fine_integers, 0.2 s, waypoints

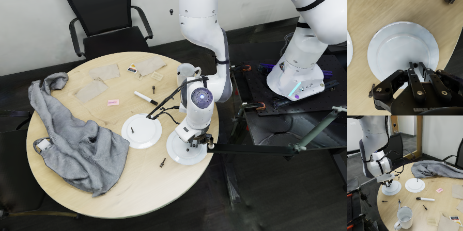R 391 131 30, 0 0 -100, -96 28 0, 21. Camera 546 524 925, -9 -53 -85, -99 16 0
39098,13072,2980,18859,-25069,-11,2064

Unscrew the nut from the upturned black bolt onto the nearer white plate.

39098,13072,2980,18852,-25068,-25,2489
